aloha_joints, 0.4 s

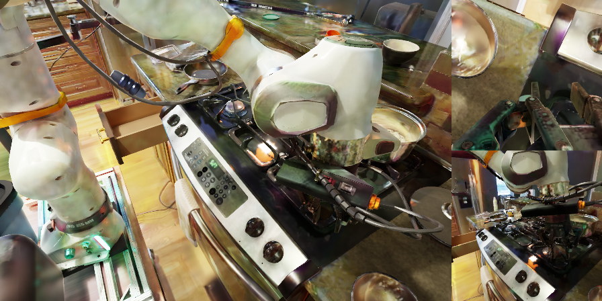R joints -3 1 -33 -127 -11 136 -52, 445 -355 336, 2 -20 -98, -40 89 -19, 40. Camera 128 -516 802, 35 65 -68, 88 -47 0
[-0.046, 0.022, -0.580, -2.210, -0.197, 2.379, -0.914, 0.46]

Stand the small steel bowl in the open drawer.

[-0.198, 0.189, -0.598, -2.107, 0.070, 2.500, -1.253, 0.46]
